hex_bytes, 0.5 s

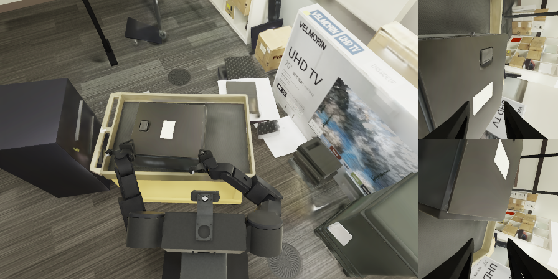R -34 1134 553, -39 50 77, -23 -87 45, 40. L -414 1131 610, 2 50 86, 1 -86 50, 39. Camera 1425, 0 87 49, 100 0 0

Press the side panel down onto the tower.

done
